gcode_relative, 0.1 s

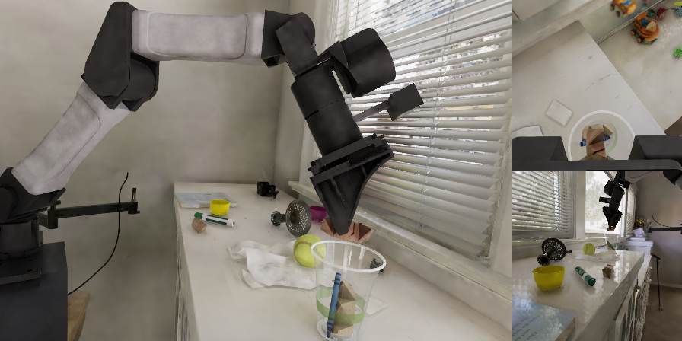R 368 -379 146, 29 -43 -85, -79 -62 4, 18. Camera 47 -644 261, 55 82 -14, 83 -55 8

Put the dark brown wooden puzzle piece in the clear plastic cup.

G91 G1 X-0.4 Y-2.5 Z-0.4 A0.0 B0.0 C0.0 S3.9
